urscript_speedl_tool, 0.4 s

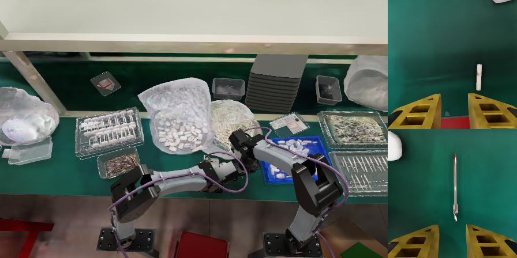R 199 925 379, 0 100 1, 96 0 28, 20. L 54 909 325, 3 94 33, 99 1 -11, 20. Camera 965, -1 84 54, 100 1 0

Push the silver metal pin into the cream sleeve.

speedl(in_tool([0.002, 0.001, 0.026, 0.01, 0.00, 0.00]), a=5) # right
rq_move(200) # right
speedl(in_tool([0.001, 0.001, -0.001, 0.00, 0.00, 0.00]), a=5) # left
rq_move(202) # left
